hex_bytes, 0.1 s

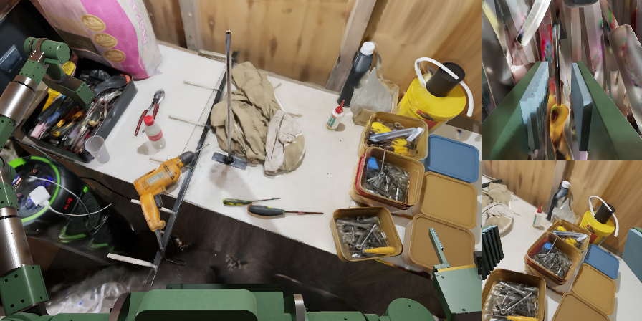R 428 616 147, 2 35 94, 94 -32 10, 86. L -530 941 665, 3 100 7, 89 0 -45, 16. Camera 1034, 1 90 43, 100 -2 0

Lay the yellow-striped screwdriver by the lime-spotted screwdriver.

800800800800800800005801801810800800800D20
